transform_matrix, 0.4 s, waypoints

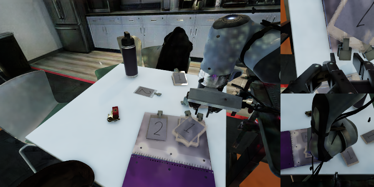R 367 100 53, 0 -10 -100, 100 0 0, 36. Camera 403 541 467, 37 -70 -61, -91 -42 -7
matrix: 0.000 1.000 0.004 0.367 0.995 0.000 -0.097 0.100 -0.097 0.004 -0.995 0.053; gripper: 0.036

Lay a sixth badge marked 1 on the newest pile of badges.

matrix: 0.011 1.000 0.003 0.366 0.995 -0.011 -0.097 0.099 -0.097 0.004 -0.995 0.053; gripper: 0.000
